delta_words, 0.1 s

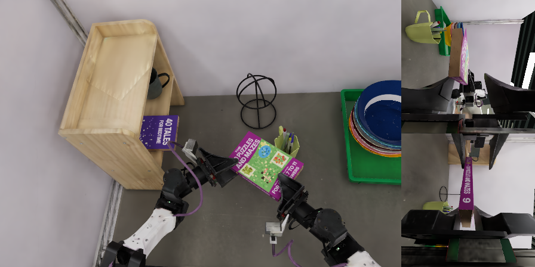R 78 906 311, -70 6 71, -2 -100 6, 30. L -51 888 357, 85 0 52, -1 -100 0, 76. Camera 1154, -15 87 47, 99 17 0

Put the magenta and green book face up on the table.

R up 8 near 1 tipaway 1 tipleft 1 close 30 L left 38 down 7 near 29 tipaway 4 ccw 1 tipleft 5 close 1
